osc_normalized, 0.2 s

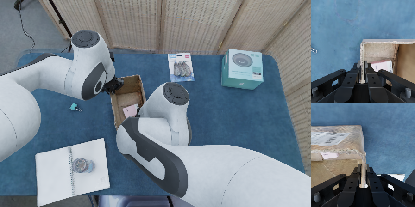R 427 18 148, -6 34 -94, -98 -19 -1, 8. L 590 134 147, 0 1 -100, 18 -98 -1, 5. Camera 267 -33 863, 35 -2 -94, -1 -100 2

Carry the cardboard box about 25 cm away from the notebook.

[0.004, 0.001, 0.038, 0.000, 0.000, 0.000, 1.00, 0.000, -0.005, 0.045, 0.000, 0.000, 0.000, 1.00]
